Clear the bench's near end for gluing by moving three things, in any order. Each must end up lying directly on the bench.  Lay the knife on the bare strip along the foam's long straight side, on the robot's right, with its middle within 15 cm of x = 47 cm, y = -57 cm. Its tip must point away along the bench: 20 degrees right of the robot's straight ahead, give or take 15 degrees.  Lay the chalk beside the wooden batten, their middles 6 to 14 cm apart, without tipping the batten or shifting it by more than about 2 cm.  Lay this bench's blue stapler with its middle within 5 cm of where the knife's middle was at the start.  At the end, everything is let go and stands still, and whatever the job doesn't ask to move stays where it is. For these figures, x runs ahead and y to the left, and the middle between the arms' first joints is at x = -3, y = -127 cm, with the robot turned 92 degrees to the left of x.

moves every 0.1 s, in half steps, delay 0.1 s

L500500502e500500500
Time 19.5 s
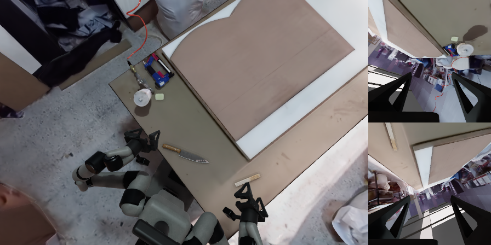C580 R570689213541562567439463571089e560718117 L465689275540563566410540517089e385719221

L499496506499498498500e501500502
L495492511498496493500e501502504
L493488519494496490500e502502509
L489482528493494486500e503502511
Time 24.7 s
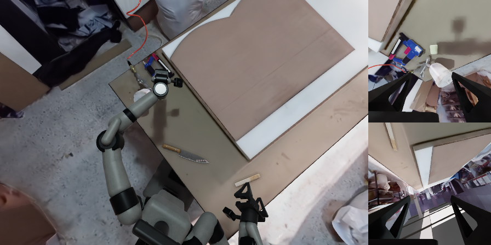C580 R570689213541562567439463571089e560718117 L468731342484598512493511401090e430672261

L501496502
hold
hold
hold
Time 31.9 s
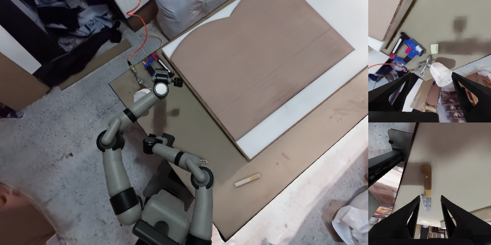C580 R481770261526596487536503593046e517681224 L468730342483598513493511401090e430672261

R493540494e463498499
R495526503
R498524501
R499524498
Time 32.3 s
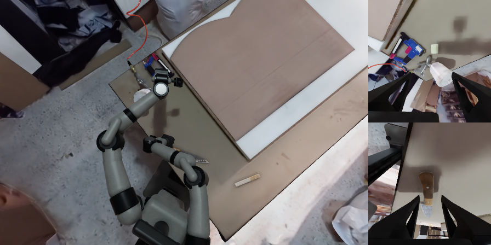C580 R481776261528595486535504594047e512683225 L468730342483598513493511401090e430672261

R497526497e487506501
R496516499498500501460e486498498
R496504501500500500460
R496500499500500502467
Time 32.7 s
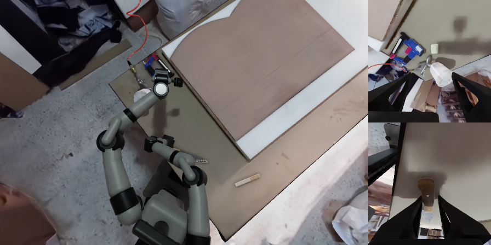C580 R480780260527595485535505593029e511685225 L468730342483598513493511401090e430672261

R496500499500500502477
R496500499500500502477
R497500497500500502477
R496480499
R496460501
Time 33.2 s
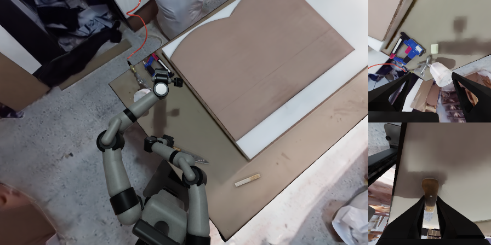C580 R480780260527595485535505594024e511684225 L468730342483598513493511401090e430672261

R493448502
R500448500e481444485
R500468500e482460489
R501486502
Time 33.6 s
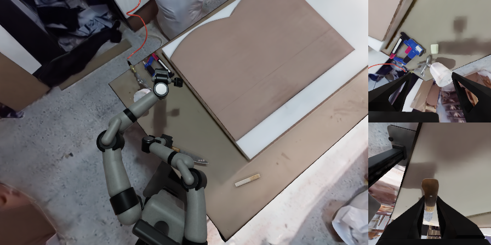C580 R479770261527595486535504594024e510677223 L468730342483598513493511401090e430672261

hold
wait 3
R512480478498498500490
R523460460498494500490
R521468476e534476490 Le500500500
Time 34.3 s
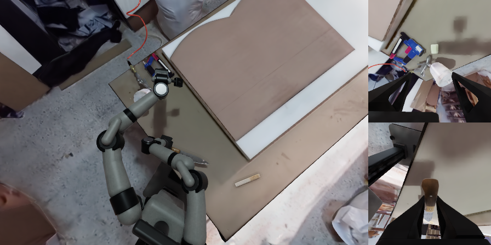C580 R479768257526595484533507594024e511674222 L468730342483598513493511401090e430672261

R516488502
R502498507
R500498506
R500498506
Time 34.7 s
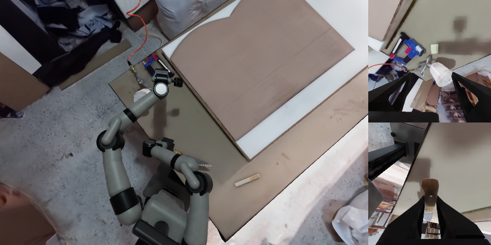C580 R482766255527595484532507594024e514671221 L468730342483598513493511401090e430672261

R500498506
R499498504
hold
hold
hold
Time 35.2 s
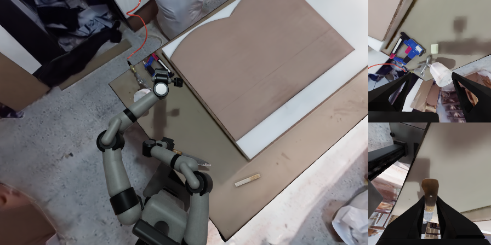C580 R482765255527595485532506594024e520671220 L468730342483598513493511401090e430672261

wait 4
R538488473508496508490
R574474445516494519490
R610466431511494521490
R621458448510492517490e625420390
R620448460506486510490e583400370
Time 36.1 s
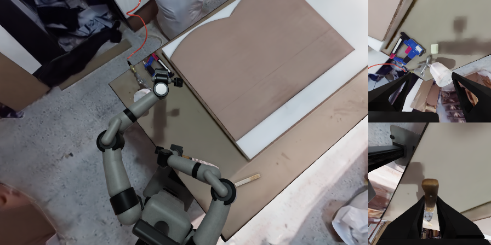C580 R495760246516599496525500597024e538667211 L468730342483598513493511401090e430672261

R621440469505484503490
R622438482504482501490
R620440483500480500490
R620438491499480496490
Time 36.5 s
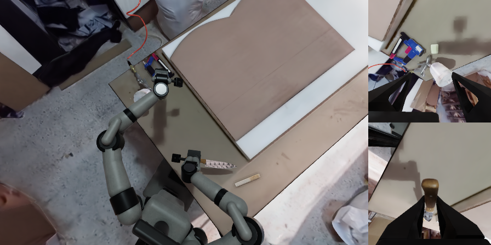C580 R518750241512599501511498599024e550650185 L468730342483598513493511401090e430672261

R619440493497480495490
R618444497497478495490
R627446504500480494490
R625452503498480491490
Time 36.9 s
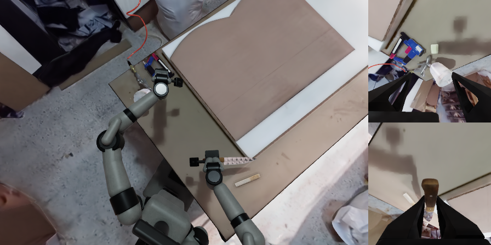C580 R541738242515599503493498600024e552645165 L468730342483598513493511401090e430672261

R625456503496478491490
R625464505496478491490
R627470506496478493490
R624478507496478493490
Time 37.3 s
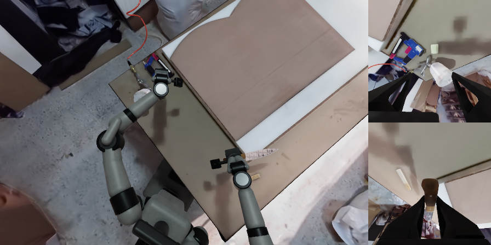C580 R566729244521598506476500597024e555646157 L468730342483598513493511401090e430672261

R626482507498476491490
R624494507498476491490
R626504509500478494490
R622518506500478494490
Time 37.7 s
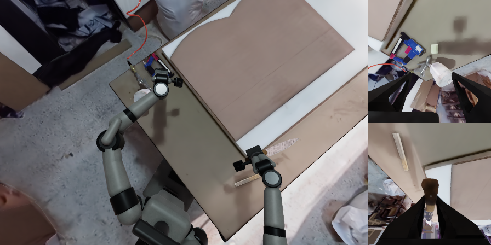C580 R592725246526596509460503591024e559651160 L468730342483598513493511401090e430672261

R618532505499478496490
R609552501497478497490
R606566496497482495490
R590588486497484497490
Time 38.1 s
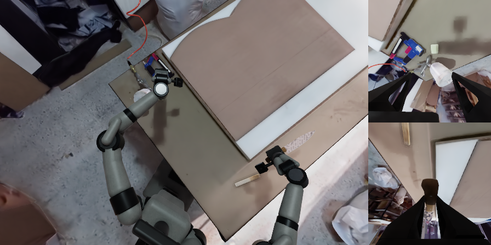C580 R620731247530594515445505584024e566660170 L468730342483598513493511401090e430672261

R580598479498488500490
R564612469498492501490
R551618463498494501490
R537622462
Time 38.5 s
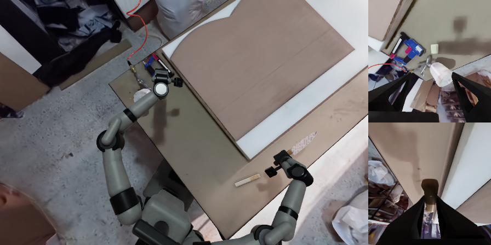C580 R635752242530594516439506579024e571672176 L468730342483598513493511401090e430672261

R529620460
R517608465
R511596472
R504570484
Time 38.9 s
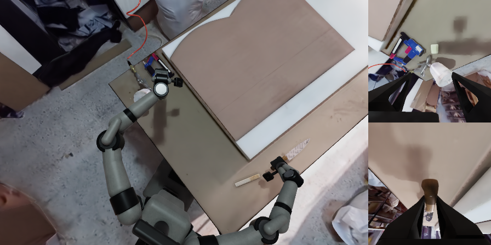C580 R639771235529594516439505579024e574681178 L468730342483598513493511401090e430672261

R500554492
R500526502
R500508502
hold
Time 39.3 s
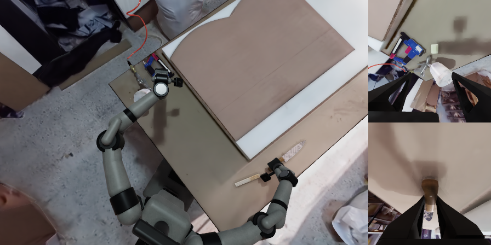C580 R640780234529594515439506579024e574687180 L468730342483598513493511401090e430672261

hold
hold
R498500501500500500529 L496528501498498501481
R500500500500500500529 L491556502495498505481
R500500500500500500526 L483592502492496508491
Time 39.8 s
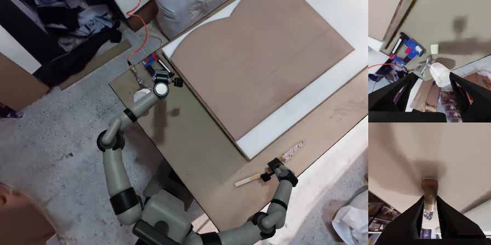C580 R640780234529594516439506579036e574687180 L468732342483598512493511401074e431673261

R498502500500500500507 L479610503491496510500
R495472497 L479616501489496512500e533546517
R490442498500500502500 L479616501489496512500e539548516
R497410495 L490596499492498508500
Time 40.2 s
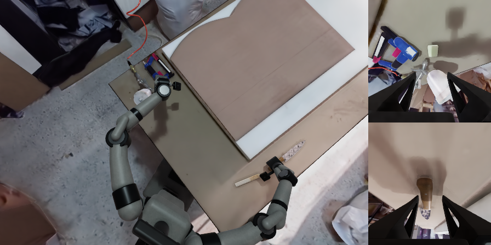C580 R637777235528595517438504579051e574684179 L464752343475597506497505400069e435681264

R501400488 L494582499493500504500
R497410489 L496546501
R496422491 L496516501
R498458491
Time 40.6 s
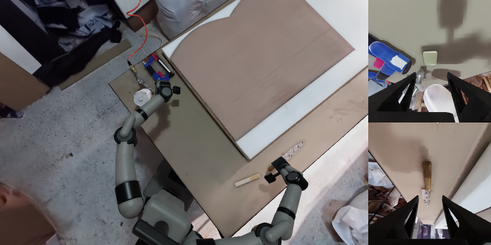C580 R637759235528594517439504579051e573675174 L462765342472596501497500400069e440688266

R500488492 L499498504
R500504494 L497498503
R498510491 L499498504
R498508493
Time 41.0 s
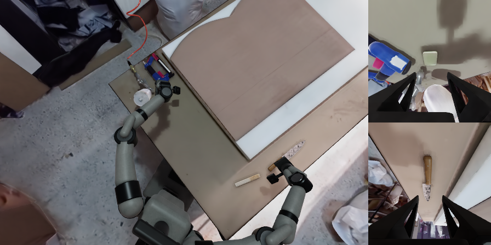C580 R637754235529594518439504579051e572671173 L462765342472596501497500400069e440688266

R498506493
R499504496
R501502496
hold
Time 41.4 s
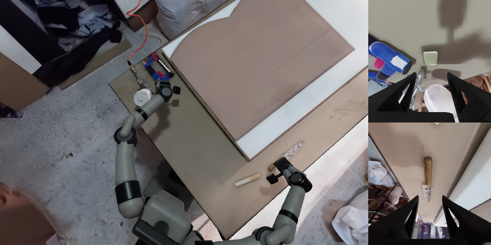C580 R637755234529594517439504579051e572672173 L462765343472596501497500400069e440688266

hold
hold
L496524501500502502490
L493550502500504502490
L492564498498502501495
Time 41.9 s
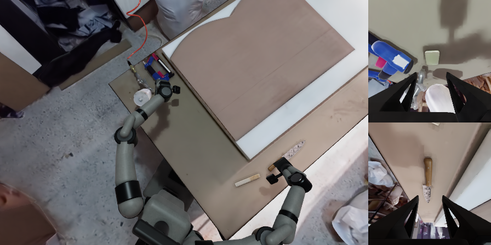C580 R637755234529594517439504579051e572672173 L462766344472596503496502400062e440689266

L494568492
L497550495
L499538496
L499534496
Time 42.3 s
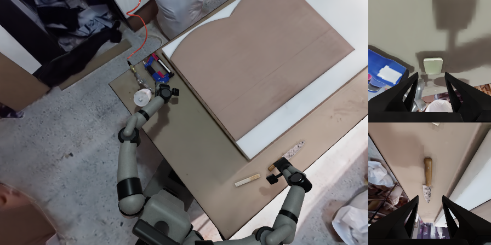C580 R637755234529594517439504579051e572672173 L460776344472596502496501400059e441694267

L499534496
L500524494498502500460
L501514494498502500460
L503506497500500500460
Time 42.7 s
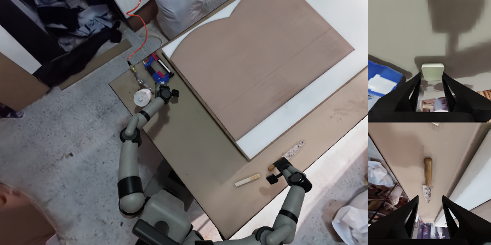C580 R637755234529594517439504579051e572672173 L460781344472596502495501400039e442697267

L503506495500500500463
L501506496498500500463
L503506495498500500463
L503488495
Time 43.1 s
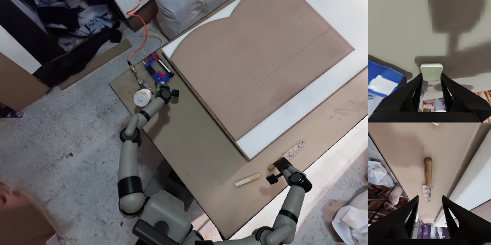C580 R637755234529594517439504579051e572672173 L460781344472596503495502400039e442697267

L505472495
L507456496
L504446501
L500466502
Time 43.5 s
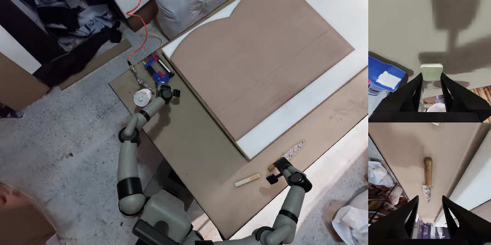C580 R637755234529594517439504579051e572672173 L462776344472596503494501400039e441694267

L498488500
hold
L499500496
L499500496
L499500496
hold
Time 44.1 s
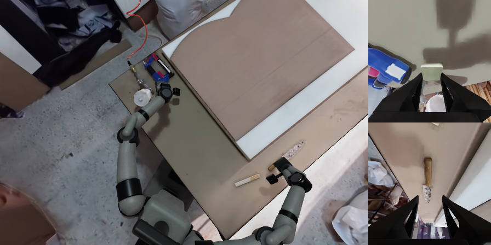C580 R637755234529594517439504579051e572672173 L462773344472596503494502400039e441692267

hold
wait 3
L521502481500512500490
L545502462500524500490
L577498439500540498490
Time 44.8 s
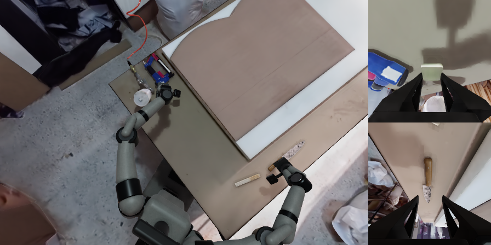C580 R637755234529594517439504579051e572672173 L464774340471596503490500401039e439691266

L594490429502548499490
L602490423502552499490
L599490426505552497490
L600490424505554497490
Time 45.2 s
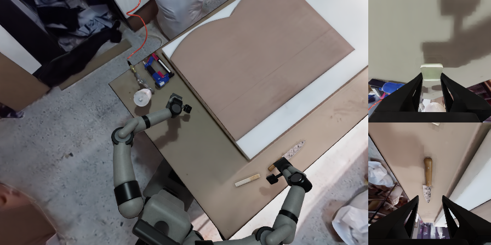C580 R637755234529594517439504579051e572672173 L483774324474596511458499409039e436687265

L602492425502554499490
L608492426504554499490
L615492422505556497490
L617492414503558497490
